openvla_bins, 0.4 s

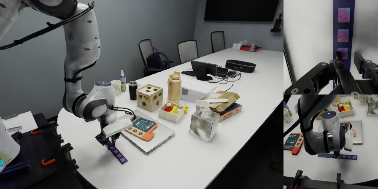R -160 262 850, 1 90 45, -79 28 -55, 27. Camera 629, -2 -90 -44

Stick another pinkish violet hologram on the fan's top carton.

128 128 129 128 128 128 81
